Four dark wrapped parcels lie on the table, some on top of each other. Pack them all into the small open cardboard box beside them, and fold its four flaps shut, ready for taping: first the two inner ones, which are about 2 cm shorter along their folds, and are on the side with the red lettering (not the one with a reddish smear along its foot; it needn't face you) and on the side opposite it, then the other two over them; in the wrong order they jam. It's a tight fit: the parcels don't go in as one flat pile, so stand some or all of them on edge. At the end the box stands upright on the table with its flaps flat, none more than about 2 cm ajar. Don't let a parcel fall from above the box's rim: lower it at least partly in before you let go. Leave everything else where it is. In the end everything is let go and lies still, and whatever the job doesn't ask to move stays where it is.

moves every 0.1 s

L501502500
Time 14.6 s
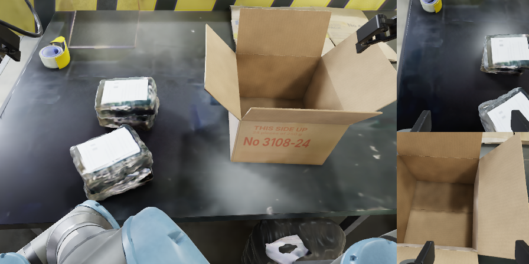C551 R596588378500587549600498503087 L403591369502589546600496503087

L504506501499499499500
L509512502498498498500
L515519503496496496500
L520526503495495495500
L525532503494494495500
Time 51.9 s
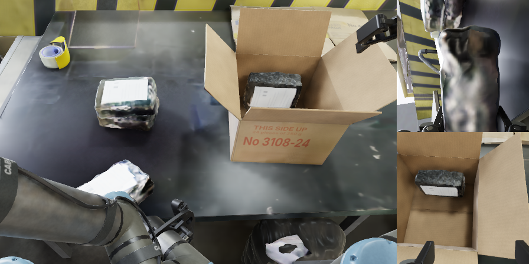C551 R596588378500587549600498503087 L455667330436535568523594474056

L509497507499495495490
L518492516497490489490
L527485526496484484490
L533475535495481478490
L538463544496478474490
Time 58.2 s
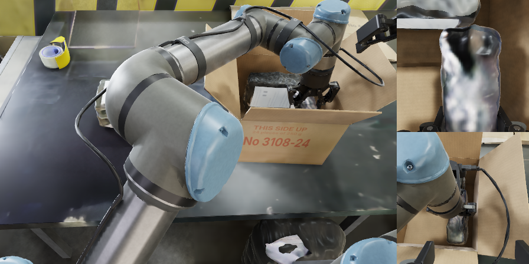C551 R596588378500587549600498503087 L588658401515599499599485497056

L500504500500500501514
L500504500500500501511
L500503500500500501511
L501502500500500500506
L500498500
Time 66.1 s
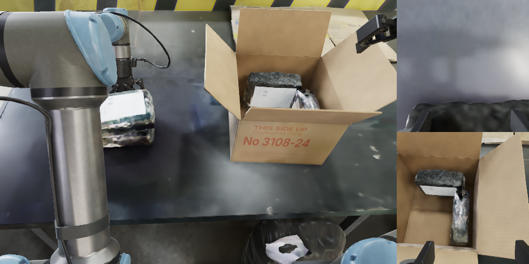C551 R596588378500587549600498503087 L442685423504587452600499507087

L499500483500496500500
L499500483500496500500
L499501484500496501500
L499501484500496501500
L499501483500496500500
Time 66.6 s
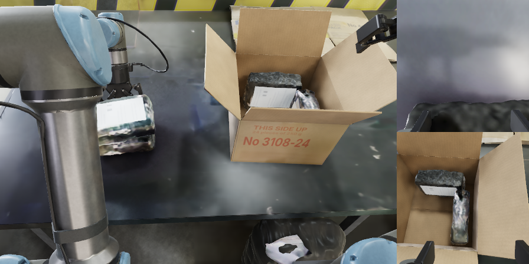C551 R596588378500587549600498503087 L441685415507588452599500513087

L499501483500496500500
L500501483499496500500
L500501483499496500500
L500500483500497500500
L501500483500497500500
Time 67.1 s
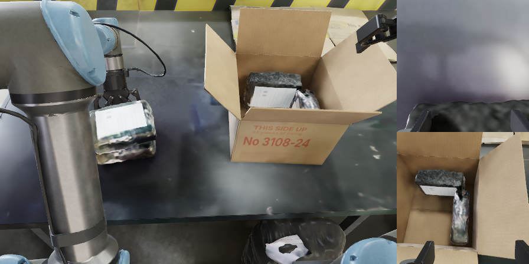C551 R596588378500587549600498503087 L441685408509587452598500519087

L501500484500497500500
L501501483499496500500
L501501483500496500500
L501501483500496500500
L502501483500496500500
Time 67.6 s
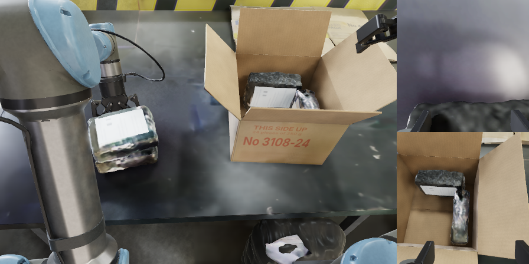C551 R596588378500587549600498503087 L442685401512588453597499524087

L502501483499497500500
L502501483500497500500
L502501484500497500500
L502501483500496500500
L503501484499496500500
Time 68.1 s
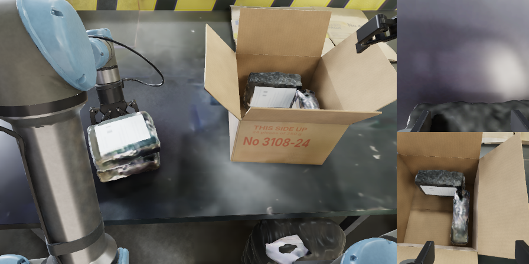C551 R596588378500587549600498503087 L443685394514588454596500528087

L502500483500496500500
L503500483500497500500
L503500483500497500500
L504501484499497500500
L503501484500497500500
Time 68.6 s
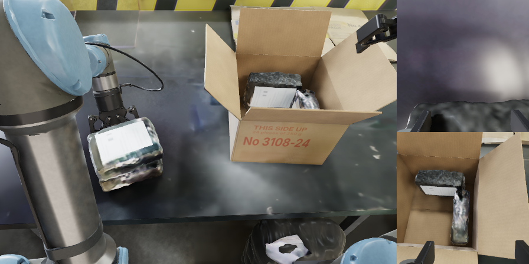C551 R596588378500587549600498503087 L444685386517587454594500534087

L503501483500497500500
L504501483500497500500
L504501484499497500500
L503501490
L502501490500498500500
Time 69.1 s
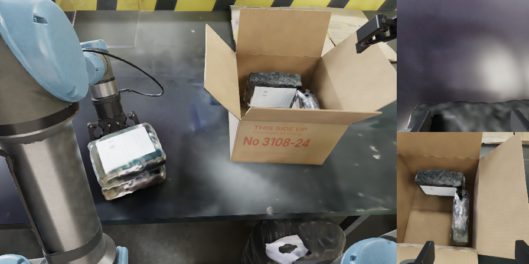C551 R596588378500587549600498503087 L446685380518587455593500537087

L503501490500498500500
L503501488
L503500490499498500500
L503501490
L503501491500498500500
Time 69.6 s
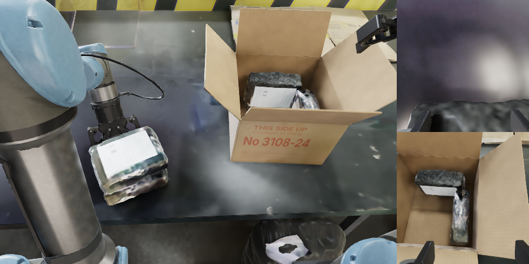C551 R596588378500587549600498503087 L447685376519587455592500540087

L502501492
L502500492500498500500
L502501493
L502501493
L502501494
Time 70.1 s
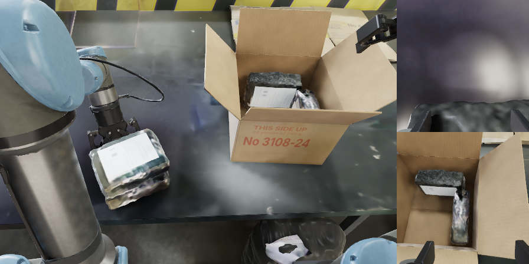C551 R596588378500587549600498503087 L448685373520588456591500541087

L502501494500499500500
L502501495
L502501495
L501500496499499500500
L501500496
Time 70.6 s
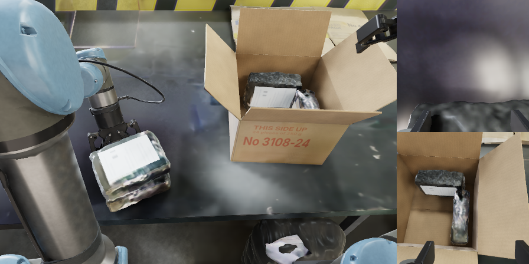C551 R596588378500587549600498503087 L448685372521588456591500542087

L501500496
L501501496
L501501496
L501501496500499500500
L501500496
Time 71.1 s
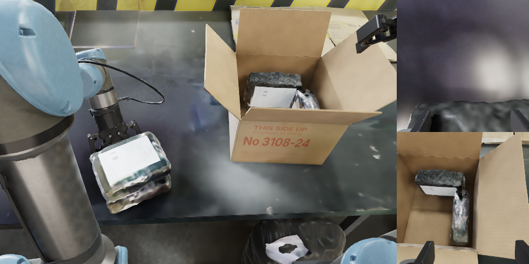C551 R596588378500587549600498503087 L449685370521588456590500543087

L502500496
L501500496
L501501496
L501501496499499500500
L501501497
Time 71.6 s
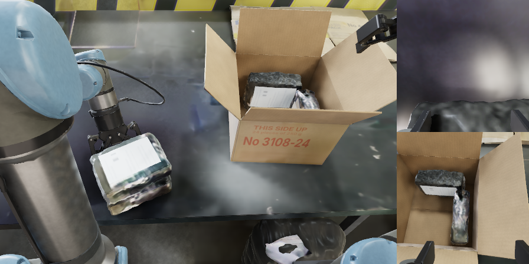C551 R596588378500587549600498503087 L449684369521588457590500543087

L501500497
L501501498
L501501498
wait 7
L502501494500499500500
L504501489500498500500
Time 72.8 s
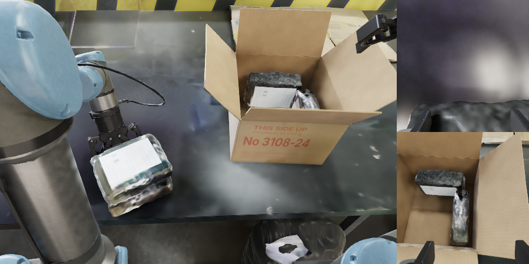C551 R596588378500587549600498503087 L450685368522587456590500545087

L505500485501497500500
L505499486
L506499486501497500500
L506499487
L506499486500497500500
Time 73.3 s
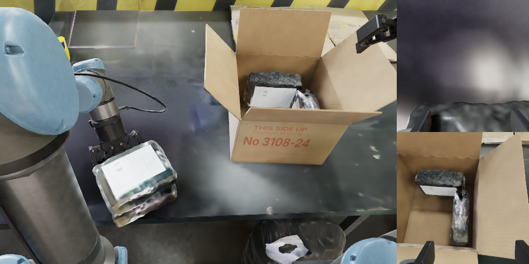C551 R596588378500587549600498503087 L452685361524587458588500548087

L506499486
L506499486500497500500
L507499487
L507499487500497500500
L506499487
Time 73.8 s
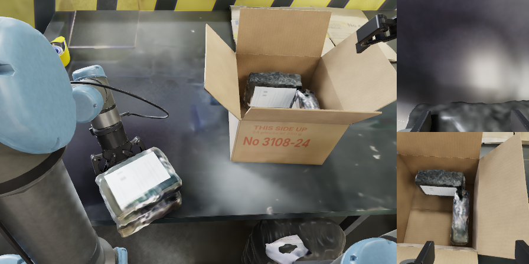C551 R596588378500587549600498503087 L455685354525587458586500551087

L504499491
L504500492501498500500
L504500493
L504499492
L502499496
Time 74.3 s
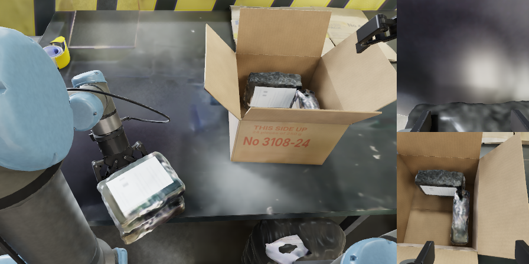C551 R596588378500587549600498503087 L457685350526587459585500553087

L501499498
L498497504
L495493509
L493489512
L492488512
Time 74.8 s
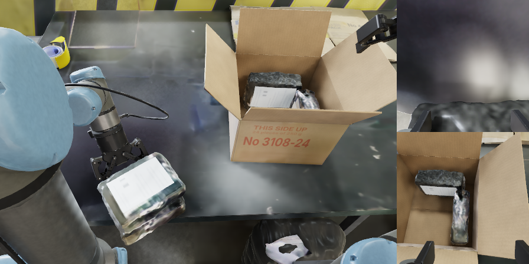C551 R596588378500587549600498503087 L456683352526587459585500553087

L493487510
L494486510
L496490507
L498495504
L499498502
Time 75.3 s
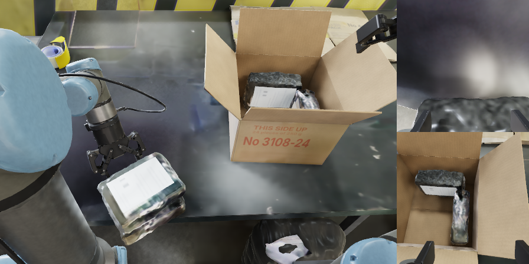C551 R596588378500587549600498503087 L454679355526587459585500553087

L499498502
L499498502
L499499502
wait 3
L503493505503500502500
L512476517510500507500
L526450530520499512500
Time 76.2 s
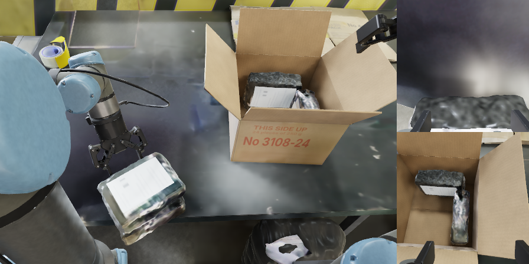C551 R596588378500587549600498503087 L457673359521592466585500553087

L540426535527498514500
L549412529531497511500
L548416517528497506500
L534439507520498502500
L516471502509499501500
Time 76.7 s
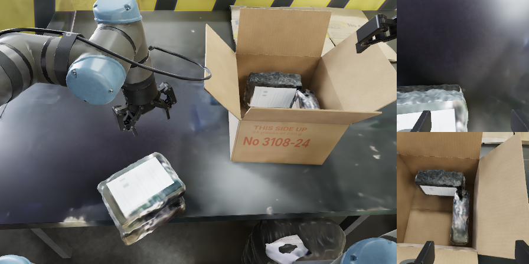C551 R596588378500587549600498503087 L474641368510599504583489555087

L504493500
hold
hold
hold
L504504493
L513511473499499503500
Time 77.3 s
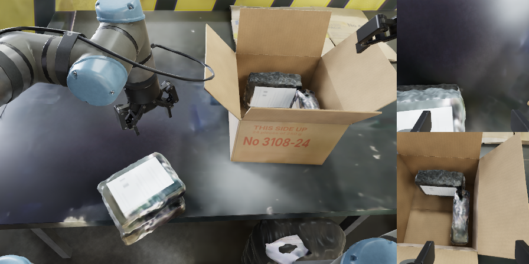C551 R596588378500587549600498503087 L476640368509599506583489555087

L522521447500498507500
L526529424501497510500
L522534413503497510500
L514535411505497510500
L504532420507497509500
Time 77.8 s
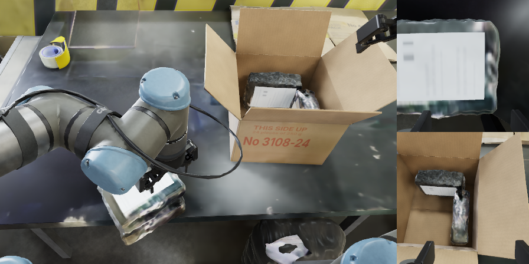C551 R596588378500587549600498503087 L485654332494599511581499558087

L497526436507497507500
L495517459505498504500
L497508482
L499503496
hold
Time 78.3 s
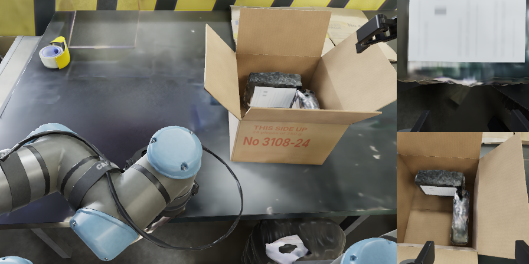C551 R596588378500587549600498503087 L484659318489598516580499560087

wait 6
L499506500499501500500
L498512501
L498510501
L498509502
L498511503
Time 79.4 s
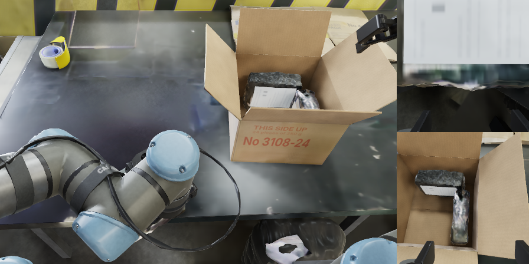C551 R596588378500587549600498503087 L483664319489598515580500559087

L498510502
L497510503
L496510504
L497509503
L496507505
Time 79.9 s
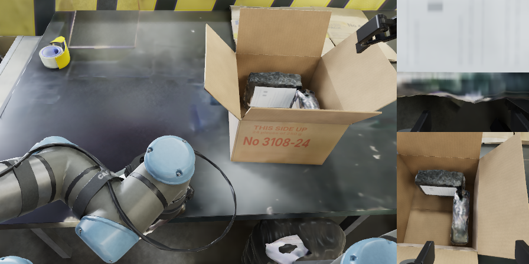C551 R596588378500587549600498503087 L482668321489598515580500559087

L494507508
L494506507
L495502507
L494500508
L492500511
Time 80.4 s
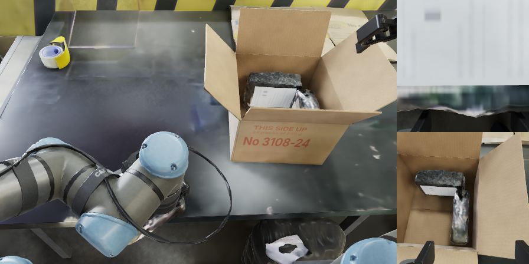C551 R596588378500587549600498503087 L479670324489598515580500559087

L492500511
L492500511
L492500511
L495500507
L498499503
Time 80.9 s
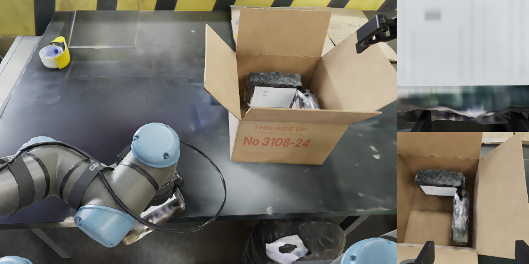C551 R596588378500587549600498503087 L476670329489598515580500559087

L502495497
L504491494
L505485495
L503484497
L501482500
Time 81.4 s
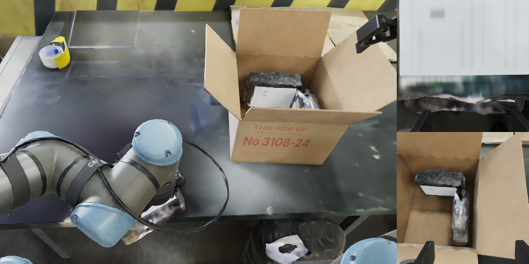C551 R596588378500587549600498503087 L477665327489598515580500559087

L501483500
L500482501
L500483501
L500488502
L500494501
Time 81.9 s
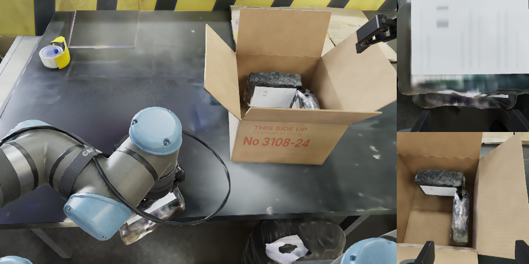C551 R596588378500587549600498503087 L477659327489598515580500559087

L500498501
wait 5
L501497505499498499500
L503490518495492498500
L504481537489483495500
L503473555484474493500
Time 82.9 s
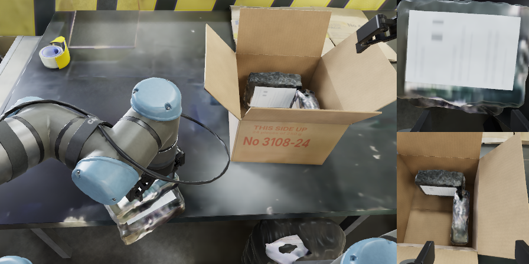C551 R596588378500587549600498503087 L478655333490599508575502567087

L497468567482469491500
L491467573481467490500
L485469570483469490500
L483475560486473491500
L486484538491483494500
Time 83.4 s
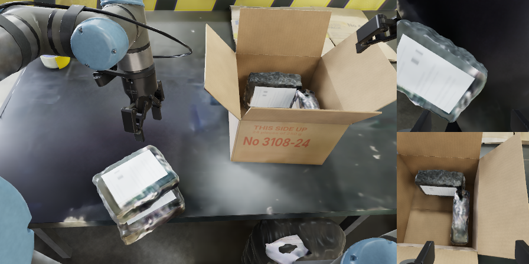C551 R596588378500587549600498503087 L473641364508598480536516592087

L493493517496492497500
L499499504
hold
hold
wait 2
L498506498496498500500
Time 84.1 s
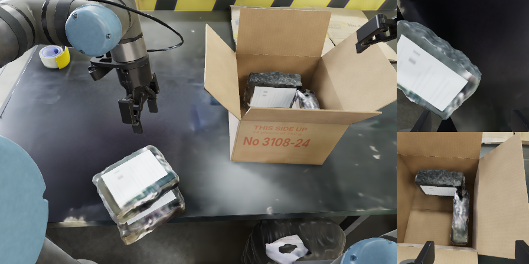C551 R596588378500587549600498503087 L472639368512597477530518594087

L490521496486491500500
L480538491472482500500
L472548488459474499500
L469548483451470498500
L470541483447467497500
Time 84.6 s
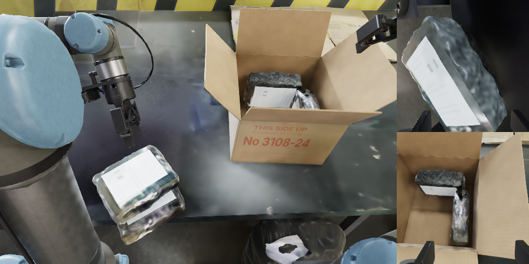C551 R596588378500587549600498503087 L461657363529571436501567575087

L473530486447468497500
L477520492451471497500
L482512497460478497500
L489506499475486497500
L495502501489494498500
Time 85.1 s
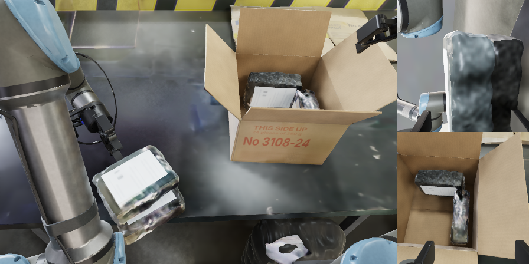C551 R596588378500587549600498503087 L453665359558522422487598518087

hold
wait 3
L503501495
L507502491
L510503487
L510503488
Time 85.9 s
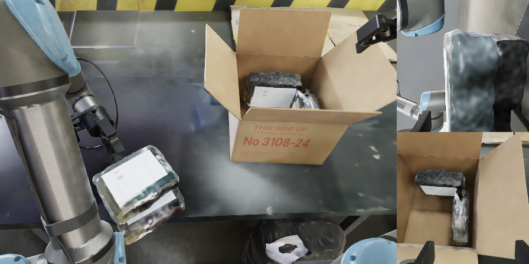C551 R596588378500587549600498503087 L455665357559521422488598517087

L509503488
L509503488
L509503488
L510503487
L510503487
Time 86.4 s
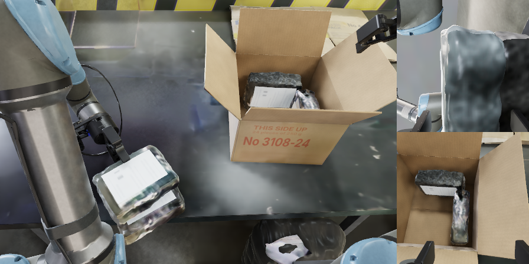C551 R596588378500587549600498503087 L459667352559521422488598517087

L510502487
L506497492500499500492
L503491497500499500492
L500487500500499500484
L500487500500500500491
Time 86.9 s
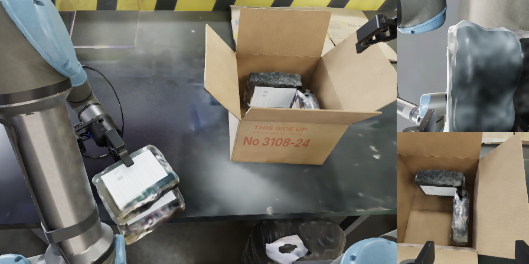C551 R596588378500587549600498503087 L461665348560521422488598517075

L500487500500500500483
L500487500500500500491
L500491500501500500460
L499495501501500501460
L499499501501500500460
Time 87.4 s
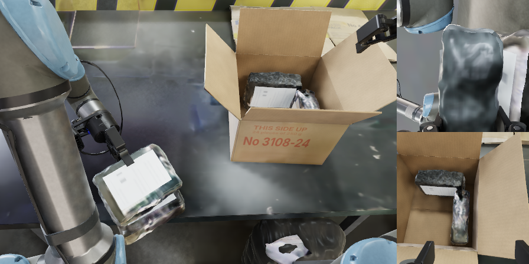C551 R596588378500587549600498503087 L461661348560521422487598517055

L500499500500500500460
L500497500500500500460
L500494500500500500460
L500489500
L500485500
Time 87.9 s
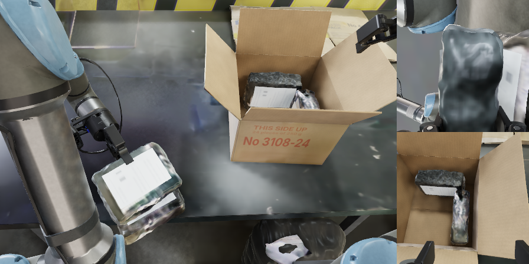C551 R596588378500587549600498503087 L461658348560521422487598517055

L500483500
L500483500
L500489500
L500495500
hold
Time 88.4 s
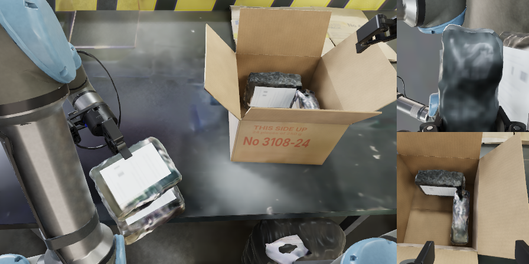C551 R596588378500587549600498503087 L461653348560521422487598517055

hold
L499498504503502500490
L499494514511506499490
L498486528522513498490
L500474542533520497490
L504458553541527496490
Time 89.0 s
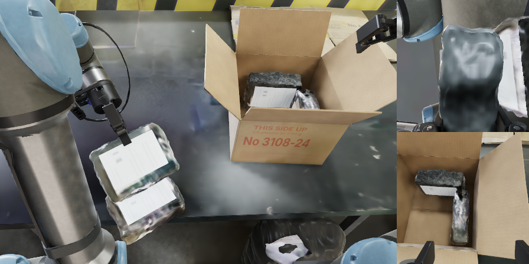C551 R596588378500587549600498503087 L461647360546544423496588547055

L512440559547533495490
L520419560551538494490
L529399556552542494490
L536381545552544495490
L540370530549543497490
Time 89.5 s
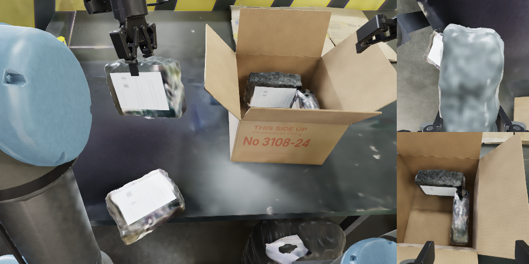C551 R596588378500587549600498503087 L473604385513592462548528583055

L539365512546540498490
L535371498541535499490
L528386487535529500490
L520411484526522500490
L512444487516513500490
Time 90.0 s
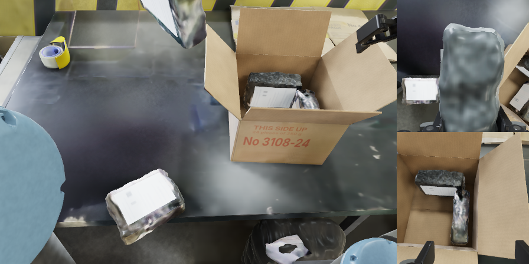C551 R596588378500587549600498503087 L486552383508599514583486554055

L505476494507506500490
L501494499
hold
hold
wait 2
L514510508500505501490
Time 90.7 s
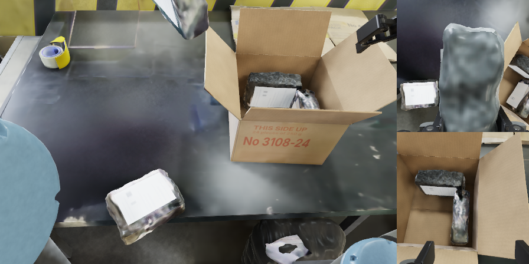C551 R596588378500587549600498503087 L487549382508598517585484550056

L551534526499518503490
L599567539498533505490
L632593536498543506490
L591565518499529503490
L580561505499525503490
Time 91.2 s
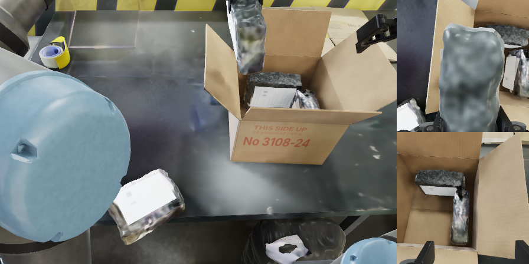C551 R596588378500587549600498503087 L527576394509599512599490507056

L558547500499517502490
L549539498499514502490
L511509500500503501490
hold
hold
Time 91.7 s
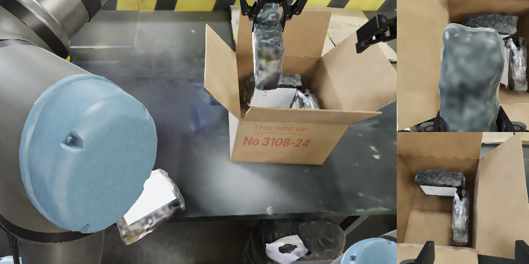C551 R596588378500587549600498503087 L541587394508599510600493493056

hold
hold
L509543511498499504490
L523637528494498514490
L520626525494498513490
L515665516493498517490
